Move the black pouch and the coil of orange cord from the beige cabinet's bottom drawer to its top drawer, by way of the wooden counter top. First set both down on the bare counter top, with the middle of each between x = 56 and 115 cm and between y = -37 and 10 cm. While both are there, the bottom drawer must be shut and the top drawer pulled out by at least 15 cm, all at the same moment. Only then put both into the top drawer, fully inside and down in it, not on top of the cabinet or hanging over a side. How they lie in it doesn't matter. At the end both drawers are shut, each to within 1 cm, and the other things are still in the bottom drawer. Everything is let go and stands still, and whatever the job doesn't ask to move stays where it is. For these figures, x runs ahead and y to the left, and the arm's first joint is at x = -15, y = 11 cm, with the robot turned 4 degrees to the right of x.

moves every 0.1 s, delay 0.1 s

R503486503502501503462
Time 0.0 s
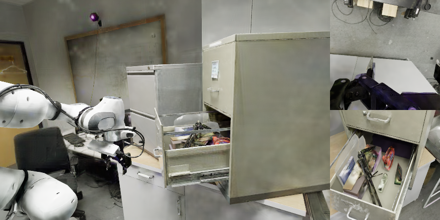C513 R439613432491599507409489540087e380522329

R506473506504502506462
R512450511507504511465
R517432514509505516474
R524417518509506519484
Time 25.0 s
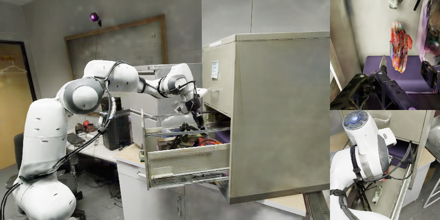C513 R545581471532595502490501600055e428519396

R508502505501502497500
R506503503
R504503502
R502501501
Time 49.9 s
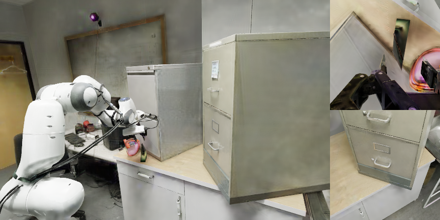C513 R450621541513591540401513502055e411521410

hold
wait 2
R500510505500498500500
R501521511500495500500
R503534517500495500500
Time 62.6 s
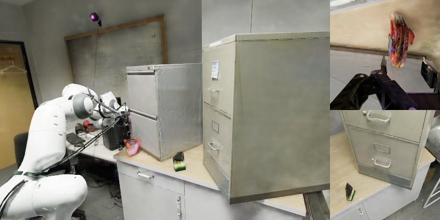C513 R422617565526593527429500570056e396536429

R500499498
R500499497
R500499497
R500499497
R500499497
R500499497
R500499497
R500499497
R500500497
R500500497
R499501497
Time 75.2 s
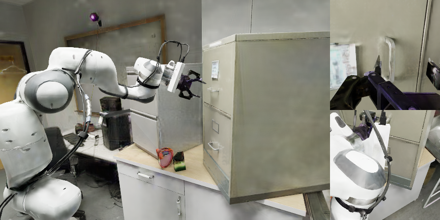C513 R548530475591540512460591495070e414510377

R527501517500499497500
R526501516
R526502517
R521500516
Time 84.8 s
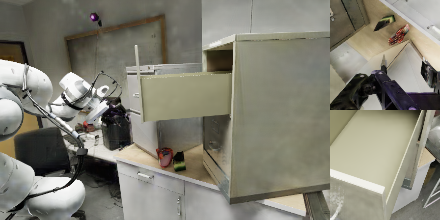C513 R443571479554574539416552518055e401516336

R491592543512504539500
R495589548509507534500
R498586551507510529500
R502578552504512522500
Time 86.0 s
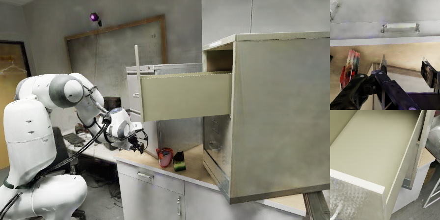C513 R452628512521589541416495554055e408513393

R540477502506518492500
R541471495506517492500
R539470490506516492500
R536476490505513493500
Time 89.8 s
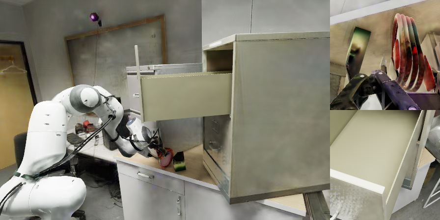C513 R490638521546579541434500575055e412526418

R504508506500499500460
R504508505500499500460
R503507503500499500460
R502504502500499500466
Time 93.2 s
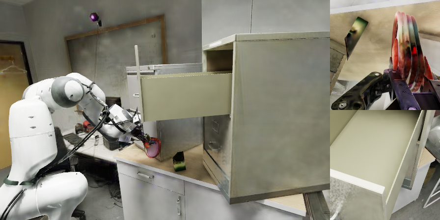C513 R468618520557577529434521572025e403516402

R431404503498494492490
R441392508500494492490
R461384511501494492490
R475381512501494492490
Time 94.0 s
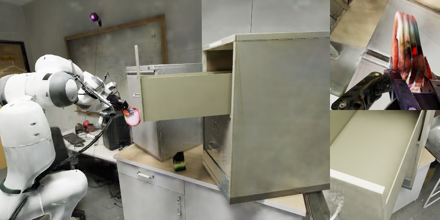C513 R438562531561569538427531561025e404511386

R504380513504494494490
R510380512505494494490
R518380509505494492490
R525382507506494491490
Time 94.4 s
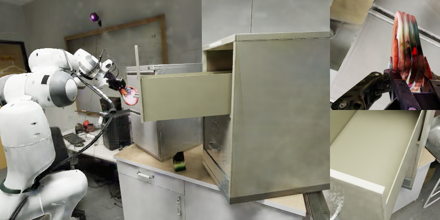C513 R437529536559565548422531555025e403511387

R531388502506494490490
R535394497505495490490
R538404491505495490490
R541412488504496490490
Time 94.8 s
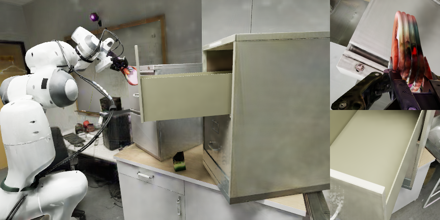C513 R444498537558557558419533548025e403512390

R544421484503496490490
R547426481503496490490
R551433477503496490490
R556437473502497489490
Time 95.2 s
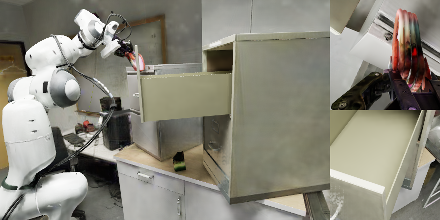C513 R454478533557552564418537542026e404513393

R563446469501497489490
R568453467500498489490
R572467462497496491490
R574478457494495492490
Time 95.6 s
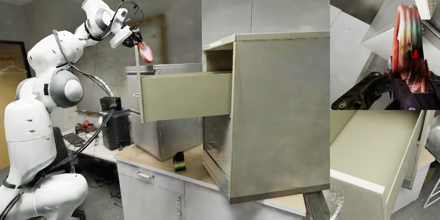C513 R470467524556550566418544537025e407513394

R575495453491494493490
R573509451489494495490
R563522453487494498490
R554531454486494501490
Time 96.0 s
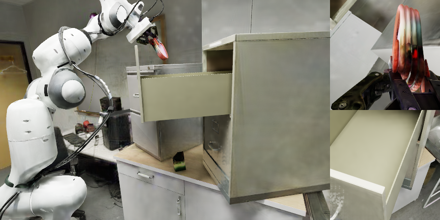C513 R493467512554553565418552526025e412513393

R546537456486494503490
R541539457486494504490
R535540458486493505490
R531540459487493506490
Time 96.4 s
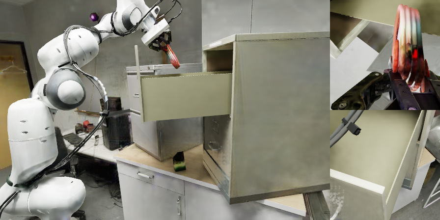C513 R508480501549564559416552512025e416513391

R529542457487493507490
R528544456486492508490
R523551449485489512490
R519556443484487515490
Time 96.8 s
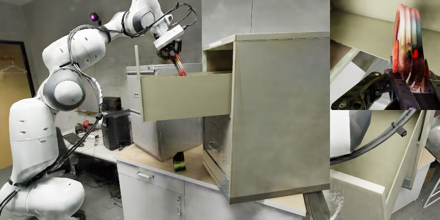C513 R516495490537576553411546497025e419514390

R504552438485484519490
R491545435487483522490
R473533439491482524490
R462524442495483524490
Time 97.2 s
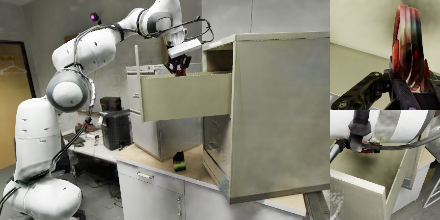C513 R517516471506590544406520472025e424515389

R459519454498486520490
R460518462500489517490
R467518474501493512490
R471518480502496510490
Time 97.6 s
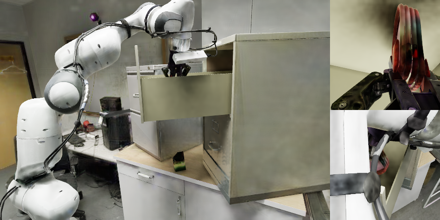C513 R510521461488590541408506461025e426515387

R475518484500497509490
R479517488499498507490
R482516491498499506490
R484516492497499505490
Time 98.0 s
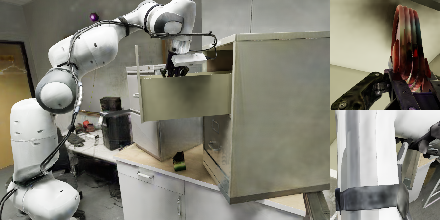C513 R507522459483588544409504458025e424513383

R486516492497500505490
R487516492496500504490
R488516492496500504490
R488516492496500504490
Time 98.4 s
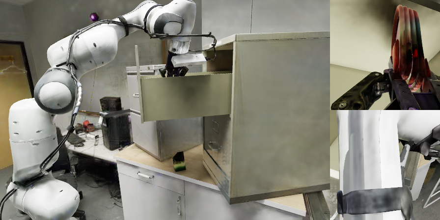C513 R506522459483588545409503458025e423513382

R488515492496500504490
R488515492496500504490
R494508496498500502490
R500502500500500500490
R500502500500500500531
R500502500500501500531
R500502499500501500531
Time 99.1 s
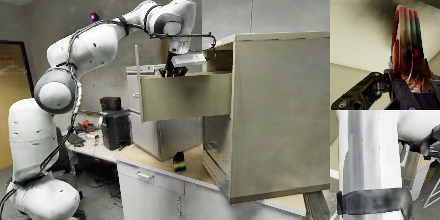C513 R506522459483588545410504457029e423513382

R500501499500501500523
R500500497500502501514
R500500496500502501505
R500500496
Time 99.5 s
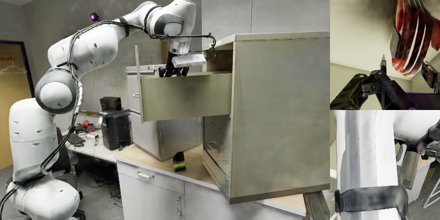C513 R506522460483588544410504457056e423513382

R500500496
R499500497
R498500498
R497500499
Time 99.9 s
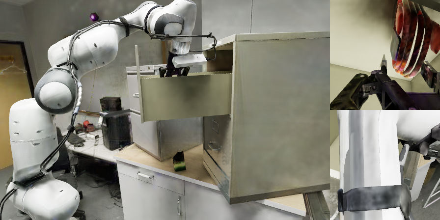C513 R507522459483588545410504457055e423513382

R497499500
R498499499
R500494497
R502490496
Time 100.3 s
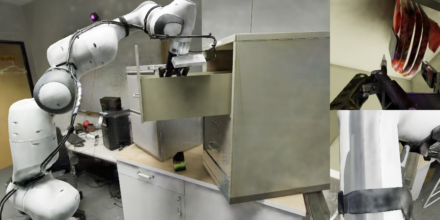C513 R506522459483588545409504458055e423513382

R505486499499501498500
R507482502499501497500
R511483517498502494500
R515487530497503492500
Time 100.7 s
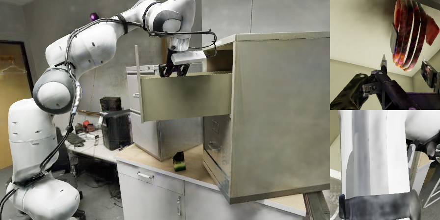C513 R507517459486587548409507460055e424513383

R517493546496505489500
R519496559497506486500
R515494568499508484500
R511490570500510482500
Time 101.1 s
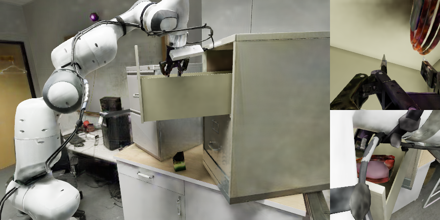C513 R510514471496587548408515464055e425515387

R503478566502511482500
R496468560504511482500
R489456550506511484500
R485448543508512485500
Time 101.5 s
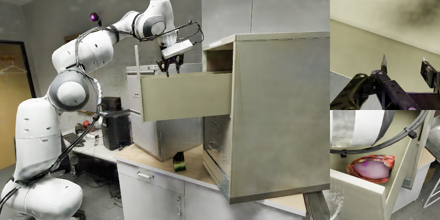C513 R510508492516584552409532476055e422515393

R479442537509512486500
R474439534510512486500
R471443530510512488500
R470447527510511490500
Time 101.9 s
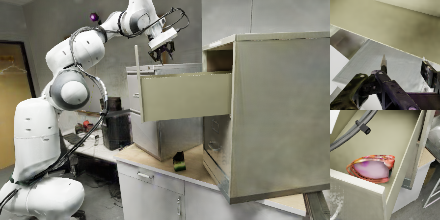C513 R501487505535573559413548493055e418515395

R469455526509511491500
R469460526508511492500
R465470530507513493500
R462477535507514494500
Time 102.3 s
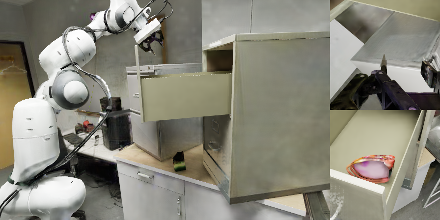C513 R491475511545564562415553506055e414515397

R463491539506515494500
R465502541504515495500
R466518543503515496500
R467529543502516497500
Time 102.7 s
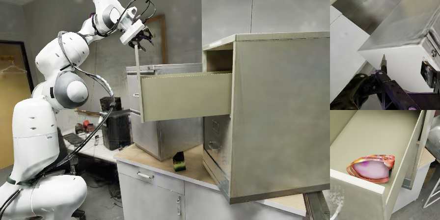C513 R478471522554558561419554521055e409516401

R468541542501516498500
R470551540500516499500
R475561536500516499500
R478567533500517499500
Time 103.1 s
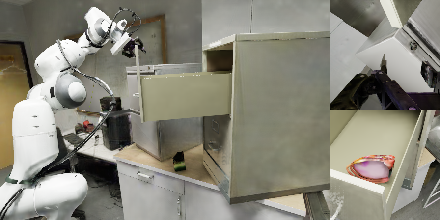C513 R465482535563557554423554534055e404518406

R481577528500517500500
R483583525500517500500
R487590519500517500500
R491594515500517500500
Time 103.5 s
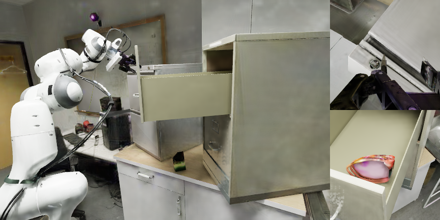C513 R455508545570557542429551548055e398519408

R496597507501516501500
R501598502502516501500
R506598495502516500500
R510598490503515500500
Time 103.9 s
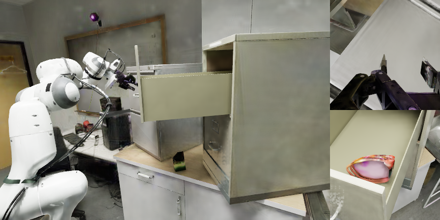C513 R451534548574559534435549558055e394520408

R514597485503515500500
R518596481504514501500
R523594475504514501500
R528591472505514502500
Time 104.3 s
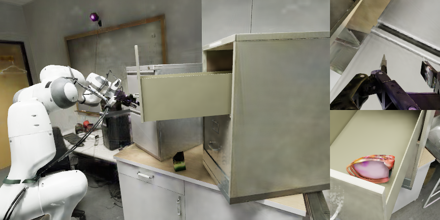C513 R452564545576560525442544569055e393520408

R535588466506514503500
R540584463506514503500
R549576457507514505500
R557570454508514506500
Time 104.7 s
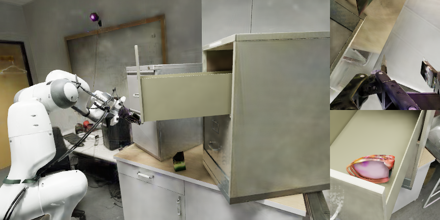C513 R458592536576562519450537578055e394520408

R563556453508513507500
R566545452508512508500
R566533455507511508500
R566526457507510508500
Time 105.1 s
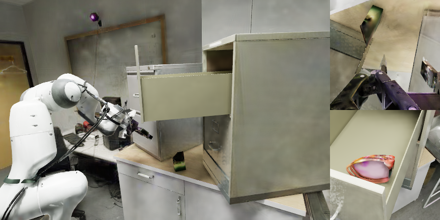C513 R473612523572567516457526587055e398519408

R565522463506509507500
R565521468505507506500
R557520478503506504500
R550520487502505502500
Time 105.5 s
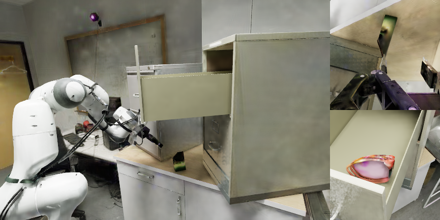C513 R488621512567573516462516591055e403519408

R536514494500503500500
R526510499498502499500
R520505501497502498500
R518501501497502498500
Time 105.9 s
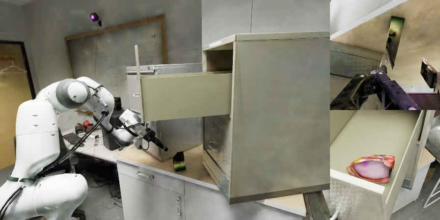C513 R495625510565574517463512592055e406520410

R519498501498502498500
R519497501498502498500
R518498501497501498500
R513499501497501498500
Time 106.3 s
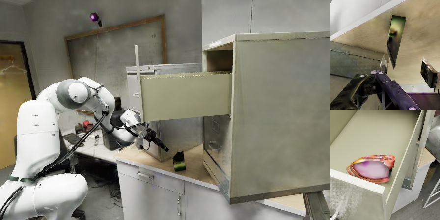C513 R497625510565574516464512593055e406521411

R507500500
hold
hold
R498499498
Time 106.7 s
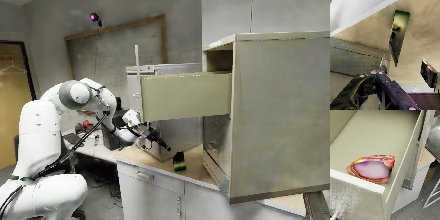C513 R500625510567573514464514592055e406522413

R499499498
R499499498
R499499498
R499499498
